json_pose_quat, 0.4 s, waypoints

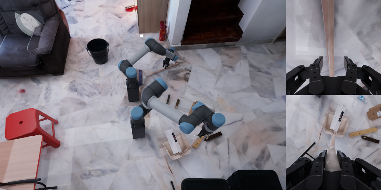R 429 -610 770, -5 6 -100, 87 50 -2, 22. L 506 672 57, -37 -35 -86, 31 -92 24, 45. Camera -50 -978 1971, 8 53 -84, 99 -14 0
{"right": {"position": [0.429, -0.610, 0.770], "rotation": [0.037, -0.500, -0.865, -0.013], "gripper": 0.022}, "left": {"position": [0.506, 0.672, 0.057], "rotation": [0.156, 0.956, 0.127, -0.216], "gripper": 0.045}}

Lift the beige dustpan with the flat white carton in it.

{"right": {"gripper": 0.000}, "left": {"position": [0.505, 0.671, 0.079], "rotation": [0.156, 0.955, 0.127, -0.217]}}
